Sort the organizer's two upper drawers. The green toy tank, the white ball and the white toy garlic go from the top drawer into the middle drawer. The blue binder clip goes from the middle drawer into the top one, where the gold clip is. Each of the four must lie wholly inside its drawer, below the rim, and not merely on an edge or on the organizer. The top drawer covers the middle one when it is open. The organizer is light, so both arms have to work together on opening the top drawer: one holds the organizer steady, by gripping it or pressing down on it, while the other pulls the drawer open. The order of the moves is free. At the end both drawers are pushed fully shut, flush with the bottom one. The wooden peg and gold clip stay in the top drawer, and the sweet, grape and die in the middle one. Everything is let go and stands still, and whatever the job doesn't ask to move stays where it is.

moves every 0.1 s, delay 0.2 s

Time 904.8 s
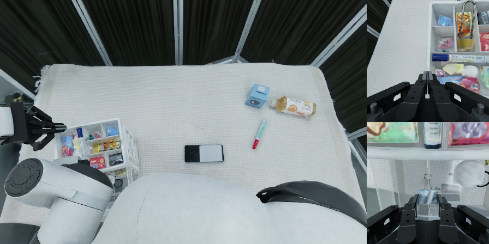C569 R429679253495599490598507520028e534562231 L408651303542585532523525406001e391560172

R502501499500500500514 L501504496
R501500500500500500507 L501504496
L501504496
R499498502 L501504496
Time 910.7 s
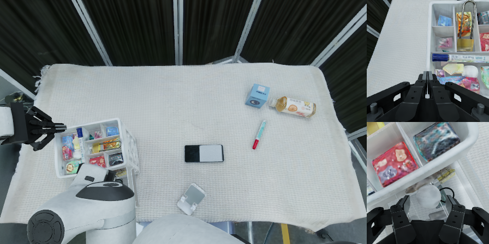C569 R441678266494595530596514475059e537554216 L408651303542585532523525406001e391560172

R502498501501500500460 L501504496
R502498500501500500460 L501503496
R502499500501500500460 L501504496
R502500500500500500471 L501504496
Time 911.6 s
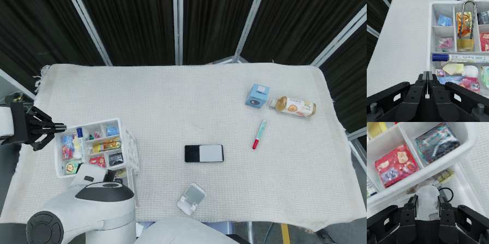C569 R441677266494595531596514476029e537554215 L408651303542585532523525406001e391560172

L501504496
R500490496497501500490 L501504496
R501481492495501499490 L501503496
R502472489493500499490 L501503496
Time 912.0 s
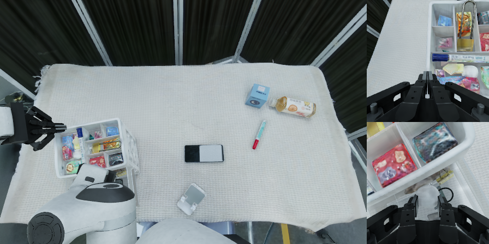C569 R442677266495595531596514475030e537553214 L408651303542585532523525406001e391560172

R504466489494500498490 L501504496
R505465491488500496490 L501504496
R505466492481500494490 L501504496
R502469485477501492490 L501504496
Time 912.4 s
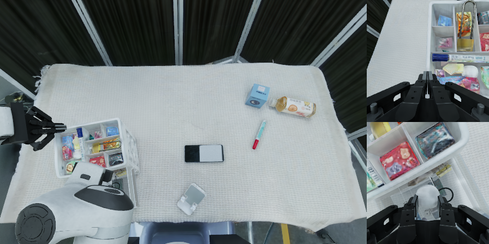C569 R442670262495597522596511474030e538551206 L408651303542585532523525406001e391560172

R498472478474503492490 L501504496
R495482461478505491490 L501504496
R493490447482506491490 L501504496
R491497442486506491490 L501504496
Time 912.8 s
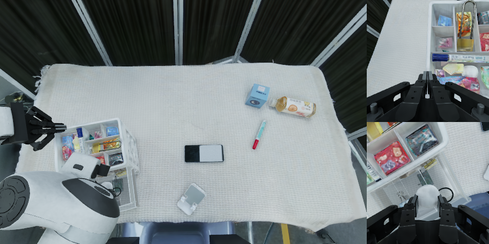C569 R446661257507600504595495470030e538551201 L408651303542585532523525406001e391560172

R491500441488507492490 L501504496
R491499450490506493490 L501504496
R492498460491506495490 L501504496
R492500468491505496490 L501504496
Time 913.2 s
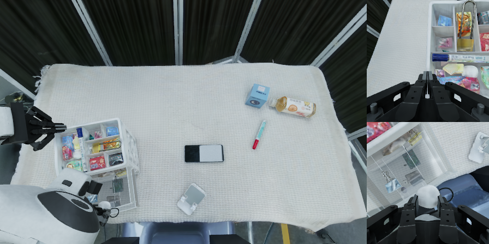C569 R446661242516599497593483466030e537551201 L408651303542585532523525406001e391560172

R492502472491505496490 L501503496
R492510478492504497490 L501503496
R491517482492504499490 L501504496
R491523489493502499490 L501504496
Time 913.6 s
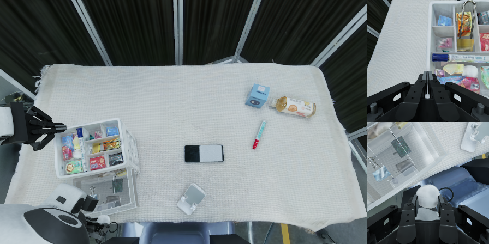C569 R447662234521598494591478464030e536551202 L408651303542585532523525406001e391560172

R492529494494502500490 L501504496
R491532498495501501490 L501503496
R490532499495501501490 L501503496
R489525504496501501490 L501504496
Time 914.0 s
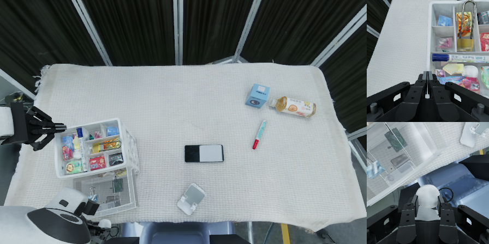C569 R446667233522597491590477463030e535552208 L408651303542585532523525406001e391560172

R488518508496502501490 L501504496
R485511520502502503490 L501503496
R482506531507501506490 L501504496
R478502543516501510490 L501504496
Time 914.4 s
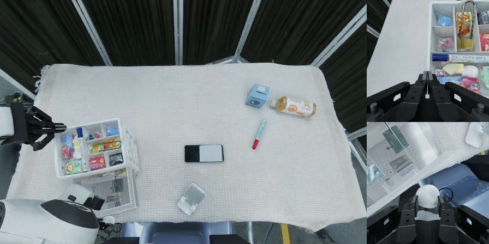C569 R447673236522597491590477463030e534554214 L408651303542585532523525406001e391560172

R477501551524501513490 L501504496
R479501551526501513490 L501504496
R484501547525501512490 L501503496
R490500535517501508490 L501503496
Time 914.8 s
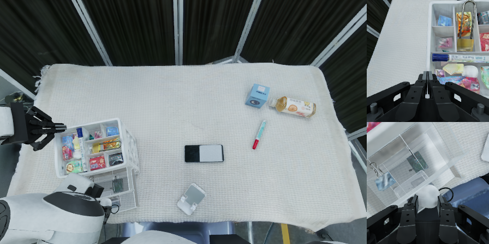C569 R442674250513599508592491461030e534555216 L408651303542585532523525406001e391560172

R492499526509501505490 L501504496
R494498520504501503490 L501504496
R493499519 L501504496
R493499514 L501503496
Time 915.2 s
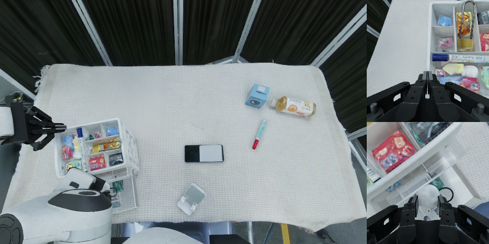C569 R439674260505597525592505461030e534554215 L408651303542585532523525406001e391560172

R492499509 L501503496
R488503502498494501490 L501504496
R484506498497487500490 L501503496
R479510493495478499490 L501503496
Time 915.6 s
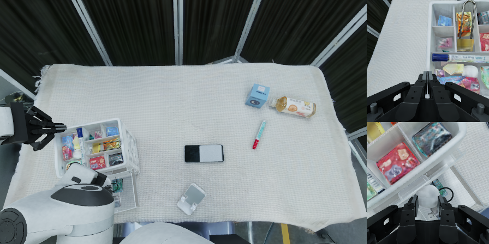C569 R440674263505596527592506462030e534555216 L408651303542585532523525406001e391560172

R475514489493472499490 L501504496
R472518486491468499490 L501504496
R470520485490467499490 L501504496
R474516491492476500490 L501504496
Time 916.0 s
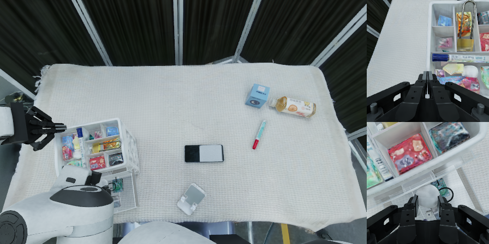C569 R437674262502597526598503481030e534555217 L408651303542585532523525406001e391560172

R479512496493486501490 L501504496
R484516501495494502490 L501504496
R486522503496497502490 L501504496
R488528504496499502490 L501504496
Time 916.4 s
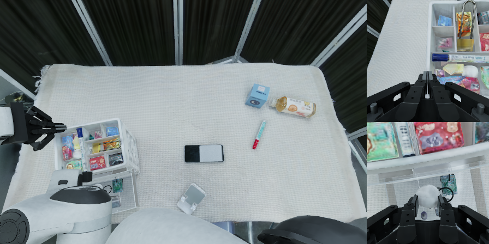C569 R433678259499598521600500504029e533557222 L408651303542585532523525406001e391560172

R488534505496500502490 L501503496
R487533504496501502490 L501504496
R486530503496501502490 L501503496
R485526503497502502490 L501504496
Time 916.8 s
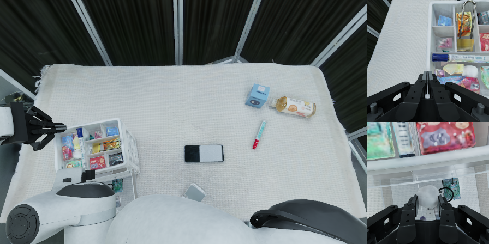C569 R433684260498598521600500507029e531560226 L408651303542585532523525406001e391560172

R485524503497502502490 L501504496
R486518503497502502490 L501504496
R486514501497502502490 L501504496
R487510501498502502490 L501504496
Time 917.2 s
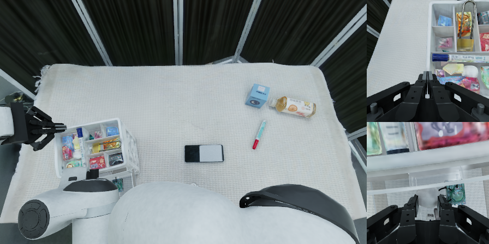C569 R432690261498598520600500508029e529563230 L408651303542585532523525406001e391560172

R487508501498502502490 L501504496
R488507501498502502490 L501504496
R488507501498502502490 L501503496
R490507501 L501504496
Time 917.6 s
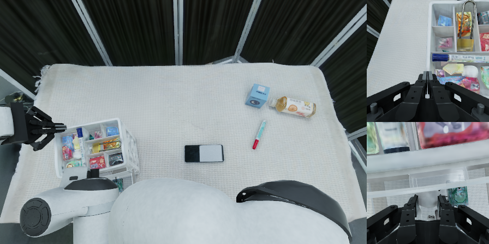C569 R432691261498598519600501507029e529564232 L408651303542585532523525406001e391560172

R493507500 L501504496
R496505500 L501503496
R498502500 L501503496
L501503496
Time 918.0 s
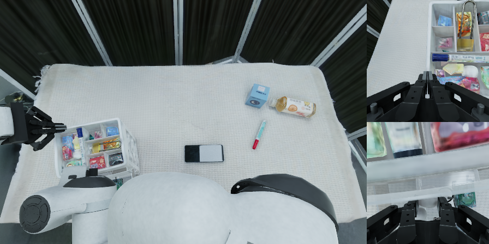C569 R429693261497598518600502506029e528566234 L408651303542585532523525406001e391560172

R501498500 L501503496
R502498499 L501504496
R502498499 L501503496
R502498499 L501503496
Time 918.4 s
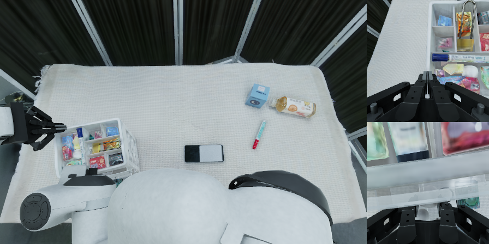C569 R428693261496598517600503506029e527567235 L408651303542585532523525406001e391560172

R503498500 L501504496
R503498500 L501504496
R503498500 L501503496
R503498500 L501504496
R503498500501500500519 L501504496
R503498500501500500519 L501504496
R503498500501500500519 L501503496
R503499500501500500512 L501504496
R502499500 L501503496
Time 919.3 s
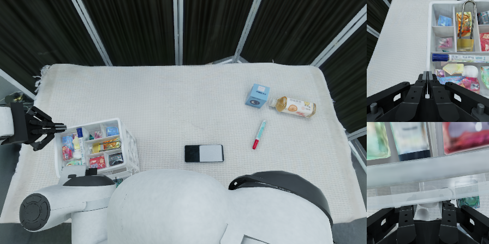C569 R428693261496598518600503506048e527566235 L408651303542585532523525406001e391560172

R502500500 L501504496
L501504496
L501503496
L501503496
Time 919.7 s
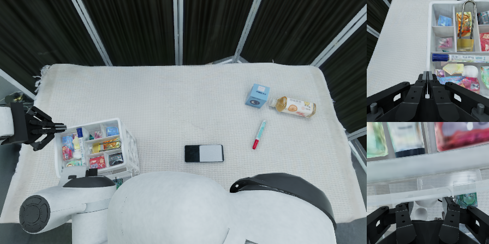C569 R429693261497598518600502506048e528566234 L408651303542585532523525406001e391560172

L501504496
L501504496
R500482497 L501503496
R501464494 L501503496
R502454495501497499490 L501504496
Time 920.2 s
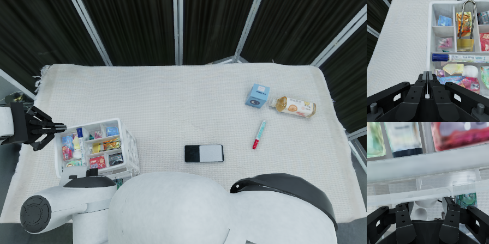C569 R429692261496598519600503506048e528565233 L408651303542585532523525406001e391560172

R507451498503493498490 L501504496
R512458504506490496477 L501503496
R514467508507488496486 L501503496
R513479510504490496483 L501504496
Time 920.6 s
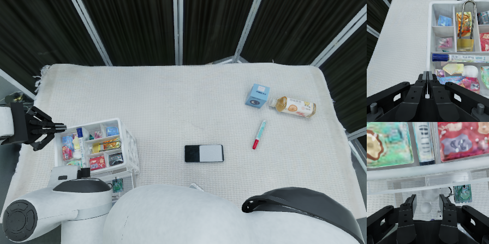C569 R428679262494597523599504510037e531560227 L408651303542585532523525406001e391560172

R510487510502492496500 L501504496
R506494511499495497500 L501503496
R502497511498497498500 L501503496
R500499512497498498500 L501504496
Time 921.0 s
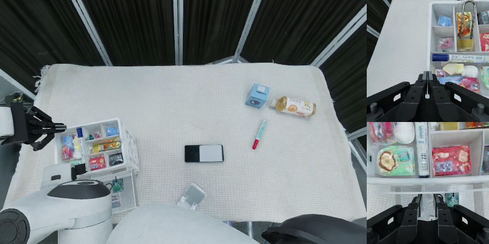C569 R430674266494596529598501518020e534557222 L408651303542585532523525406001e391560172

R498499514497498498500 L501504496
R496498512497498499500 L501504496
R495499509497498499500 L501504496
R499498493490498497500 L501504496
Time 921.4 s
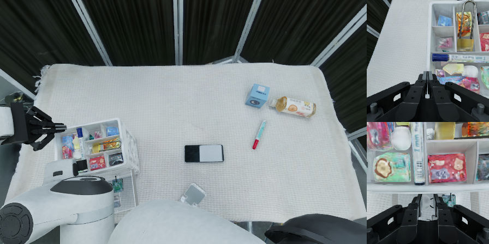C569 R431673268494596529598500518020e534557222 L408651303542585532523525406001e391560172

R503497481484499496500 L501504496
R507495467477499495500 L501504496
R509493458473498495500 L501504496
R510491453471498494500 L501503496
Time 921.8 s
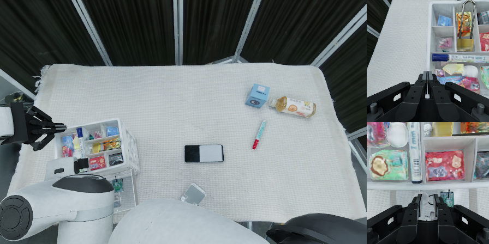C569 R432674265496597522598500518020e535557222 L408651303542585532523525406001e391560172

R511490450470498495500 L501503496
R506492463477498497500 L501503496
R500493477484497499500 L501503496
R496494487489497500500 L501503496
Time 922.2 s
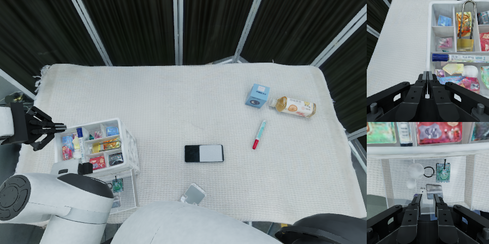C569 R438673252503600497598498517020e537556222 L408651303542585532523525406001e391560172

R494495489491497501500 L501503496
R493495490491497501500 L501503496
R493495491491497501500 L501503496
R493495493493498501500 L501504496
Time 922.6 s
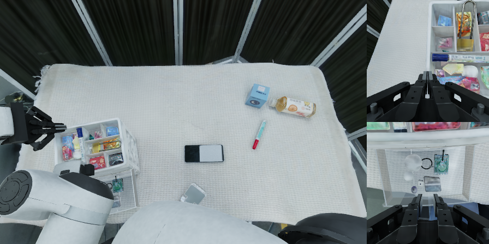C569 R438673250504600494598497518020e538556222 L408651303542585532523525406001e391560172

R494496497495499501500 L501503496
R496498498497499501500 L501503496
L501503496
L501503496
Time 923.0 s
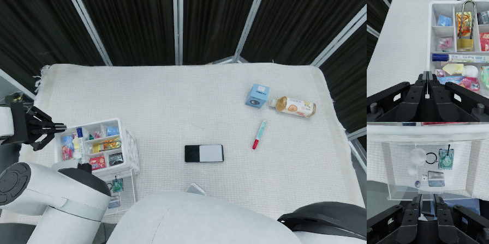C569 R436671249503599487598500520020e538557225 L408651303542585532523525406001e391560172

L501503496
R502500500 L501503496
R502500501 L501504496
R503500501 L501503496
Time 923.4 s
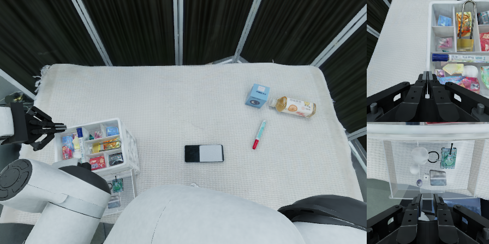C569 R436672248502599486598501520020e538558227 L408651303542585532523525406001e391560172

R503500501 L501503496
R503500501 L501504496
R503500501 L501503496
R503500501 L501503496
R501504486502501499495 L501503496
R498509470502501499495 L501503496
R497512461501501500493 L501503496
R494512458 L501503496
R494516467502502501495 L501503496
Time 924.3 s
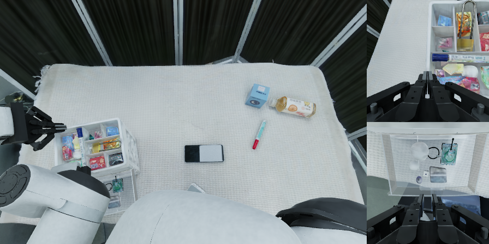C569 R436672244503599486598500521015e538558226 L408651303542585532523525406001e391560172

R495519475502502501500 L501503496
R495526486 L501503496
R496532495 L501503496
R496535500 L501503496
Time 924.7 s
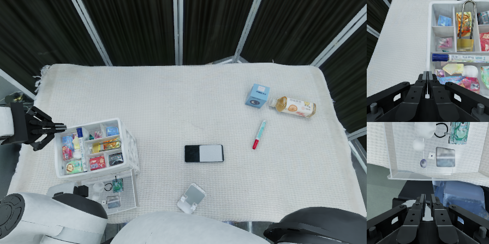C569 R435677233504599486598499521010e536557224 L408651303542585532523525406001e391560172

R494536500 L501504496
R492532500 L501503496
R490529501 L501503496
R488522507 L501503496
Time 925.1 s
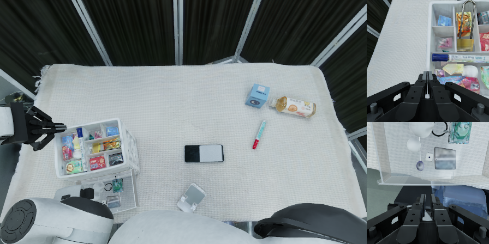C569 R437684234504599489598498521010e534559225 L408651303542585532523525406001e391560172

R487516512 L501503496
R483510522505501503500 L501503496
R480506530511500504500 L501503496
R478505537520500506500 L501503496
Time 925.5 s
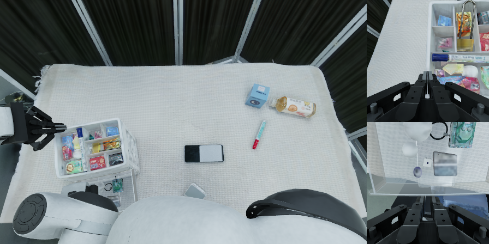C569 R437688237504599488598498520010e532561228 L408651303542585532523525406001e391560172

R478503542526501508500 L501503496
R479501545531501508500 L501503496
R481497546533500508500 L501503496
R484495541527500507500 L501503496
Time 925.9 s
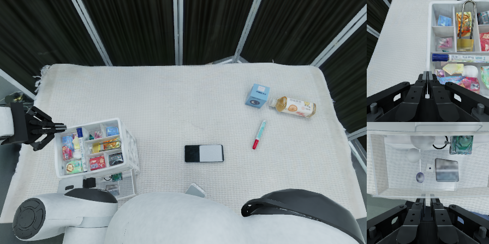C569 R433689251499599511598499520010e530561227 L408651303542585532523525406001e391560172

R485495536519500506500 L501503496
R486496530511500505500 L501503496
R486499527506500504500 L501503496
R487502523503500503500 L501503496
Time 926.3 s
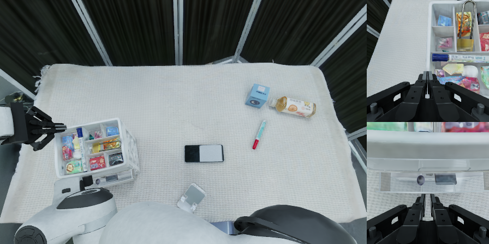C569 R431687262495594534598498520010e527560224 L408651303542585532523525406001e391560172

R487504518 L501503496
R487507511 L501503496
R488509506 L501503496
R488510503 L501503496
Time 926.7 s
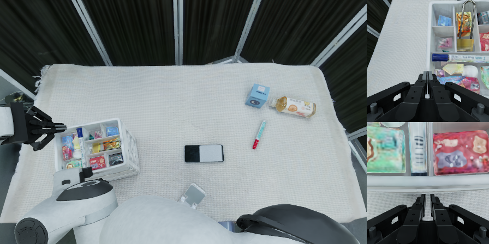C569 R430685268495593537598499518010e527561224 L408651303542585532523525406001e391560172

R488510503 L501503496
R488510504 L501503496
R488510504 L501503496
R489510504 L501503496
R491509504 L501503496
